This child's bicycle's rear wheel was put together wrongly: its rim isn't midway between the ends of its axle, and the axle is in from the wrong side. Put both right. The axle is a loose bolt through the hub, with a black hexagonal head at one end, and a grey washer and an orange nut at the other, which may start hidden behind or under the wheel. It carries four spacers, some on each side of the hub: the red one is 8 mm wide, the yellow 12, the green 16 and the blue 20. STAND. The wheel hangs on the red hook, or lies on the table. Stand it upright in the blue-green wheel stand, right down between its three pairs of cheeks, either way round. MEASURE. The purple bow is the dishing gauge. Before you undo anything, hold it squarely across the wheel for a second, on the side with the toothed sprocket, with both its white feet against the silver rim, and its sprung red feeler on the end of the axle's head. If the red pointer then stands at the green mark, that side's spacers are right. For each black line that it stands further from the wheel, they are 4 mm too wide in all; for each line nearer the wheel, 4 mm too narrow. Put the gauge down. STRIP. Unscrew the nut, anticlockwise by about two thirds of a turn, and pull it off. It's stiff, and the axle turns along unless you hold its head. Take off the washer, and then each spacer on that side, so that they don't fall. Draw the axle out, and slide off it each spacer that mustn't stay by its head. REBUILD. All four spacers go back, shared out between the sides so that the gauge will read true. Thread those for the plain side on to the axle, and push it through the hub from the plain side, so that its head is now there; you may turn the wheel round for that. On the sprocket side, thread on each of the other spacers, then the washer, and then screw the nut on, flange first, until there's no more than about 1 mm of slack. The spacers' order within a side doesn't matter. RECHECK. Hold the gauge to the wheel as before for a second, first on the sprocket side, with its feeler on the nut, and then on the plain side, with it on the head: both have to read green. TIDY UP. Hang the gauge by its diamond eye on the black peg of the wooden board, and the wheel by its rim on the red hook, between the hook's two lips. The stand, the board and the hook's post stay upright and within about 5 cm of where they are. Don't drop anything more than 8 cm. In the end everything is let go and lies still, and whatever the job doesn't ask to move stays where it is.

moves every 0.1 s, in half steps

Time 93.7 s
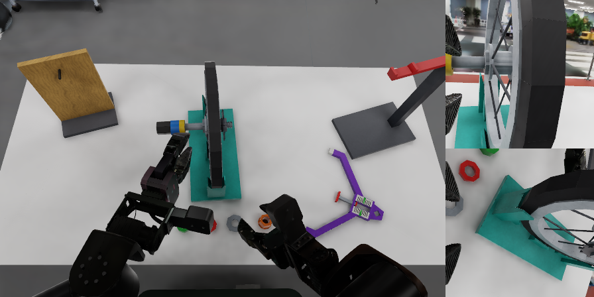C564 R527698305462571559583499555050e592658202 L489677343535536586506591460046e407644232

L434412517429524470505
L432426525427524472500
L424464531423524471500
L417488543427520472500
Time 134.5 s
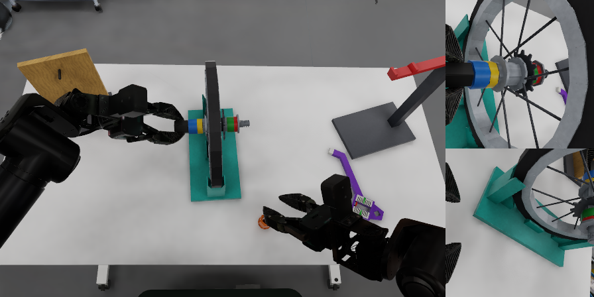C564 R539696310445565553581524554048e629632215 L487677350571567523506527404028e409634255

R504548425523474448500
R498538458512486470500
R488526483501494494500
R495510505
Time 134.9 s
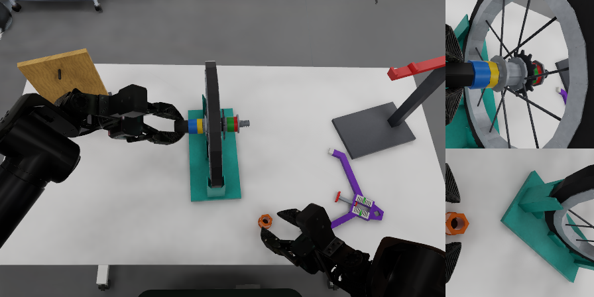C564 R539704301455571555577500564047e629632214 L487677350571567523506527404028e409634255

R500506502
hold
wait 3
R491526510
R482552522500502500500
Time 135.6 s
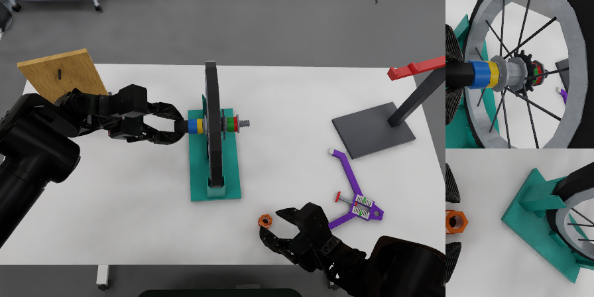C564 R538707303455570555577499564047e628634215 L487677350571567523506527404028e409634255

R485548513
R493528504
R500512500500500500460
R500504500500500500460
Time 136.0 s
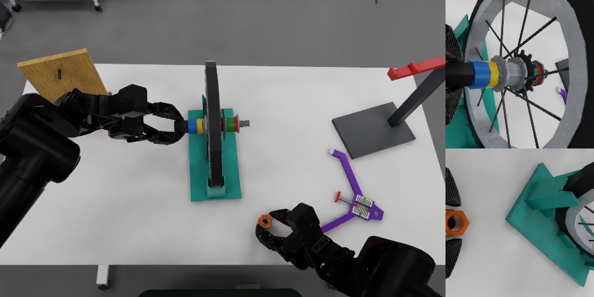C564 R537713304455570555577500563039e624638215 L487677350571567523506527404028e409634255

R500500500500500500462
R500500500500500500473
R500500500500500500473
R500500500500500500473
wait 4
R500472502 L500502500485500501490
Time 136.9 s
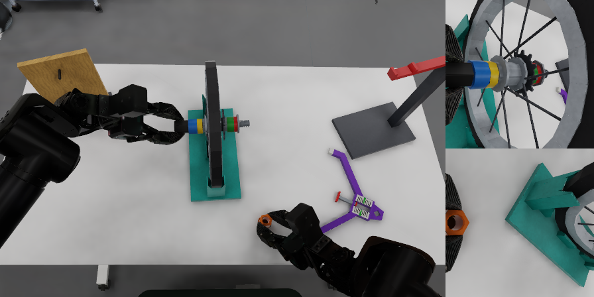C564 R537712304455571555577500563028e625637215 L487677350571567522506525403028e409634256

R499442504500500502490 L500502500471500499490
R499420547495506536490 L500502500467500498490
R500422584489510569490 L500502500469500499490
R521440608487516579490 L500502500484500500490
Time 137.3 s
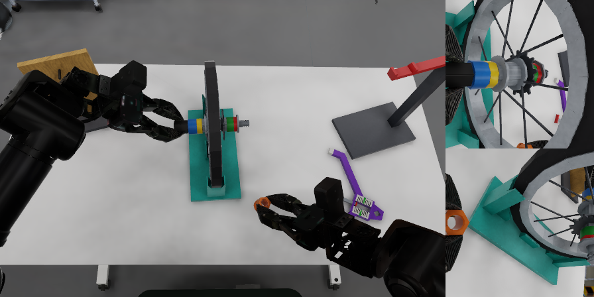C564 R534697314435555552574531560028e625636217 L487677350572569508506505400028e414632263

R518448610484516583490
R514448612483516584490
R512444618485516587490
R508442617484516589490e410564566
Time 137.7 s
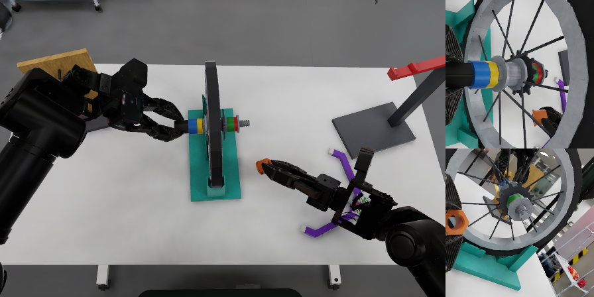C564 R536686334417513554544576548028e614646224 L487677350572569507506504400028e414631264

R507442615484516589490
R497444606486514581490
R488452598486512573490
R479470559492506541490
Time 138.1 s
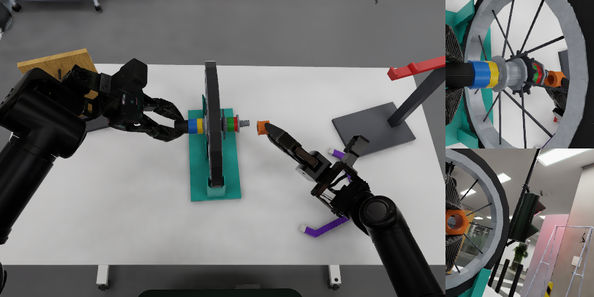C564 R534676353425476562501593538028e597653238 L487677350572569507506504400028e414631264

R474490520497502512490
R487498503
R494500499
hold
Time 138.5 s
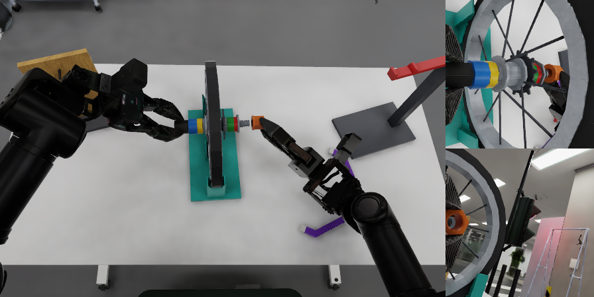C564 R532675355426474562498593537028e594653241 L487677350572569507506504400028e414631264

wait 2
R499502498500502498490
R497502495500504498490
R491500496
R486498499
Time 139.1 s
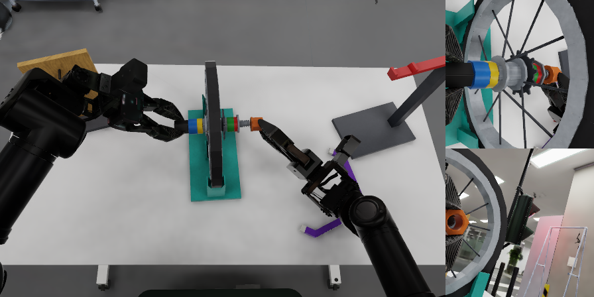C564 R531675354427475563500593537028e594654239 L487677350572569507506504400028e414631264

R484496500
R484498500
R484500498
R482500498
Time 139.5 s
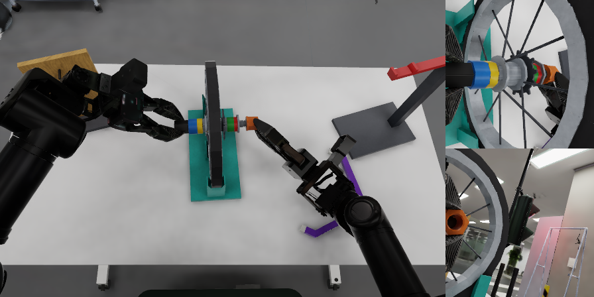C564 R528675354427474563500593537028e592655238 L487677350572569507506504400028e414631264

R482502498
R482502498
R484500498
R488500499
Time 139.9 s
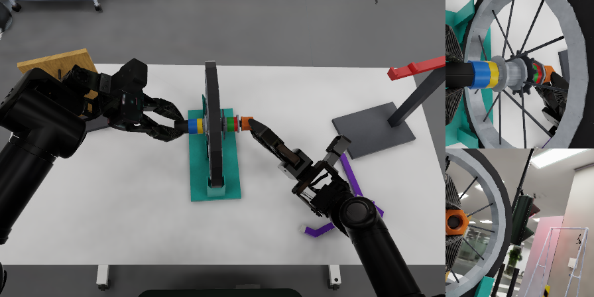C564 R526675354427474563500593537028e591655238 L487677350572569507506504400028e414631264

R494500499
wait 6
R500500500
hold
hold
hold
R500502500482500500490 L500502500520498503490
R500502502462500497490 L500502502538498503490
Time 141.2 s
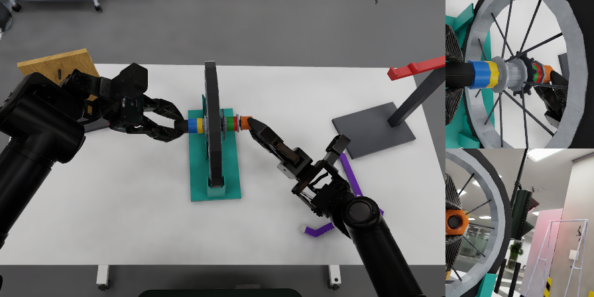C564 R525675354427481566500596528028e592656237 L487677350571569514506513401028e412632260

R499502498448500495490 L500502500557500504490
R499502498439500495490 L501502502565500504490
R499502496437500497490 L500502498569500505490
R497502495437500497490 L500500498567500504490
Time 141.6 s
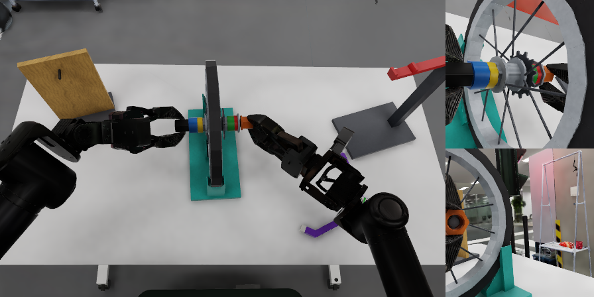C564 R525676355427514567503599483028e594656233 L488677351569558544505557418028e404635246

R495502495437500497490 L499500498567500504490
R495502497437500497490 L499500498567500504490
R495500497437500497490 L497500497567498504490
R495500497437498497490 L497498497567500504490
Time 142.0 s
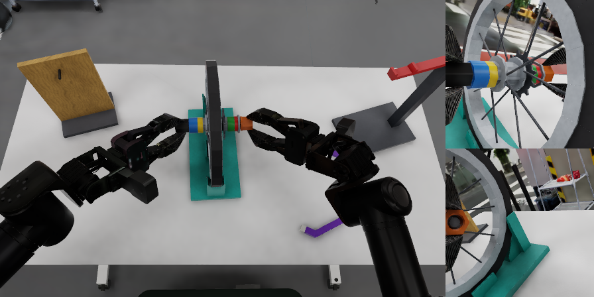C564 R525677354428544553505580440028e590656238 L488676351567532567502590455028e401638236

R493500496437498497490e491480562 L496498499565500504490
R495500497437500495490e494470573 L498500500565500504490e527534482
R497500497437498495490 L500500500565500502490e537540491
R495500497435498496490 L498500500565500502490
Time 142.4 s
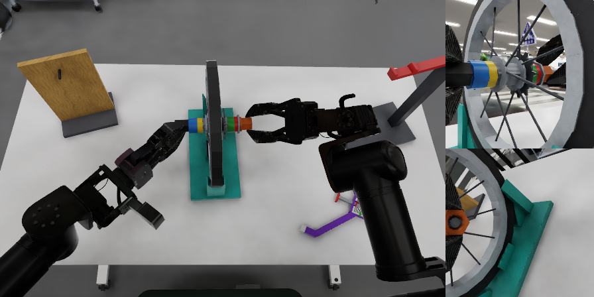C564 R525677353429563531507550414028e588651250 L488676351567502574500600497028e405643233

R494500499433500496490 L498498501565500504490
R496500499433500496490e488424598 L500498502567500504490
R496500499445500497490e502420585 L500498502557500504490
R500500500456498495490 L502500500545500503490
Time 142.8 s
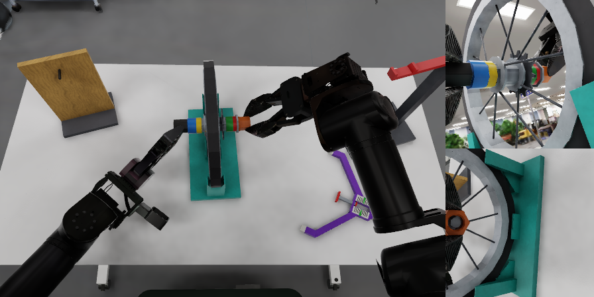C564 R524677352430572498508504400028e585637268 L487675351567469567497589545028e417650238

R500500500476500496490 L501498502524500502490
R500500500492500498490 L501498502508500502490
L500496500
L500496500
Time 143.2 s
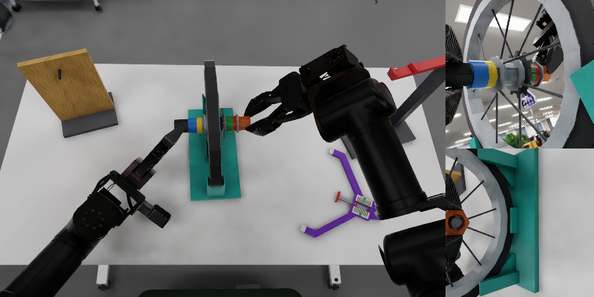C564 R524678352432573493508498400028e585633272 L487675351567465565497587550028e420651240

L500496500
L500496500
L500496500
hold
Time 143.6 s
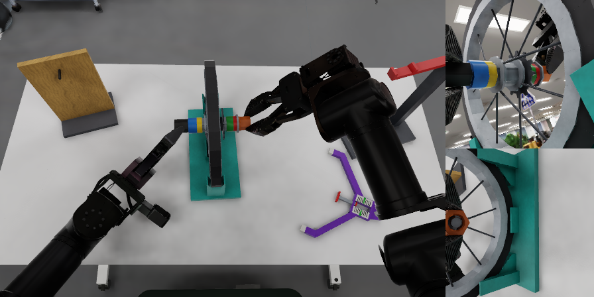C564 R524678352431572493508498400028e585633272 L488675351568465565496586550028e420651240

R499498498500500500523 L498498500500500500522
R499498498500500500523 L498498500500500500522
R500498500500500500521 L498498500500500500520
R503500503500502500510 L496500499500500500509
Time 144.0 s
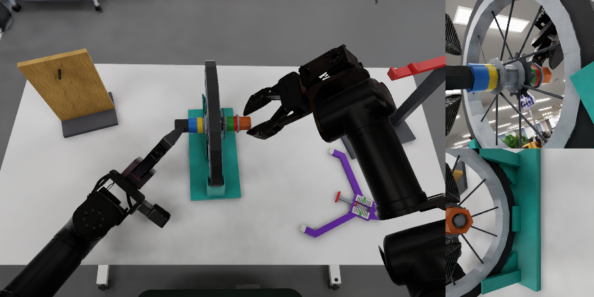C564 R523677352431572492508497400048e586632272 L488675351568465564496586551047e419651239

R526482502500500500500 L476510480498498500500
R547462501502498499500e547474503 L457520458498496501500
R576500475527478492510 L466514446484476517500
R550518473524478494510 L487494453477470519500
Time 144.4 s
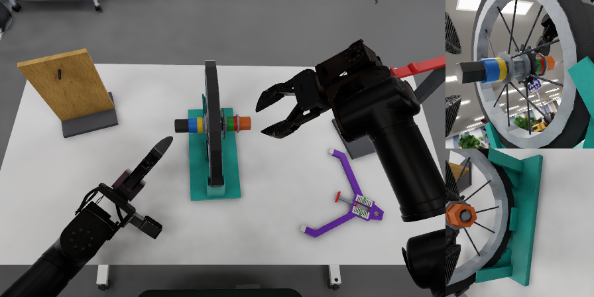C564 R532674350433574493517507402054e594631270 L481677345563475574484589543049e412649229

R558556450524472494508 L505470431471464518500
R533530467521478497500 L500478451478468515500
R557556452527474492515 L510472441475468517495
R530534468524478496514 L497480460477470517495
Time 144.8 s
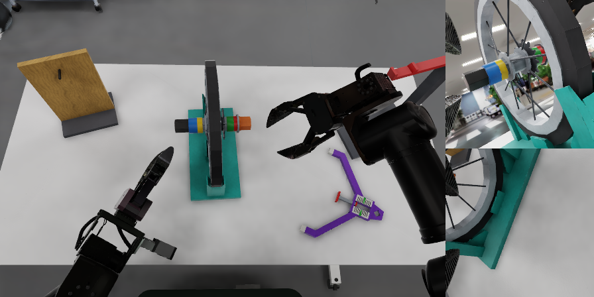C564 R540682342436577495535523409065e602635262 L481674336544498590463590520047e405645214

R554558449527472492512 L510470449475468517495
R531534466524478496505 L500482459475468517500
R555554445529472493507 L509474457479472509500
R561560428547454493506 L503482462478470513500
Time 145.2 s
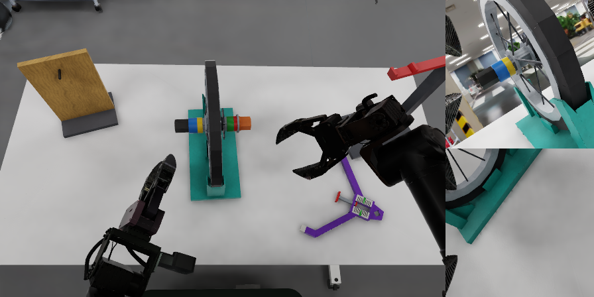C564 R548691332440580500555542428075e610636253 L480670328521518596448585495044e407646208

R577556395555444487505 L508488475486482507500
R568526381559440486500 L509494490
R556490382561436486500
R553476385561436486500
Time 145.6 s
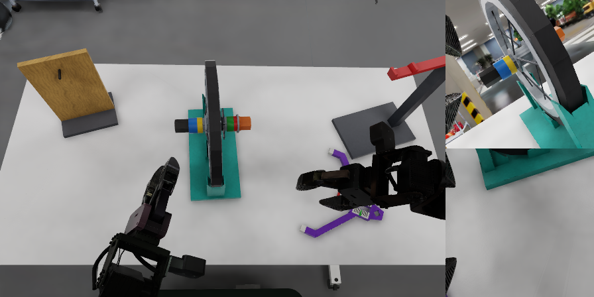C564 R560694311445583511581556481078e624632236 L481668326516521596447584490043e410649206

R567480420563436489500
R586496451563436487500
R611510492565436487500e552436414
R631518512571432487500e574384409
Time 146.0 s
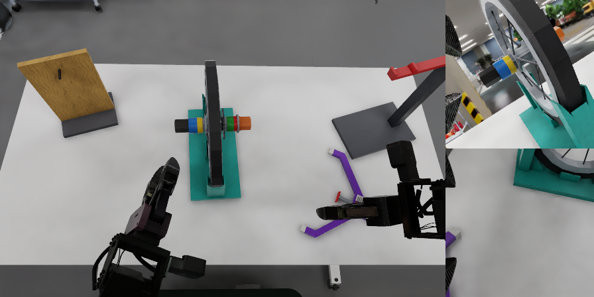C564 R571694306444580523583551525078e630629223 L481668326516522596448585490043e410649206

R621518501560436484500e572380427
R624518491565416479500e559384434
R589514474550424481500e540412456
R591528473548424481500e520446468
